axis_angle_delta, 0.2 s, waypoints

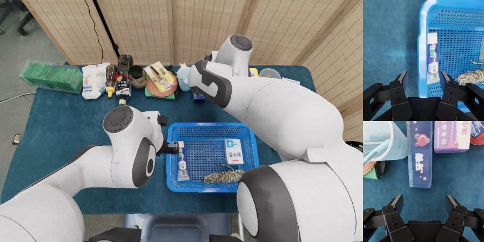R 667 -100 103, 5 19 -98, 9 -98 -18, 68. L 383 47 150, 1 -24 -97, 7 -97 24, 52. Camera 226 -19 850, 38 2 -93, 6 -100 0

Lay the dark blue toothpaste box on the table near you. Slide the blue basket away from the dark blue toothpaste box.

right position: 0.2 0.1 -0.5; rotation: 0.74 0.38 0.56 0.7; gripper: 6.8
left rotation: -0.32 -0.41 -0.85 0.4; gripper: 5.2
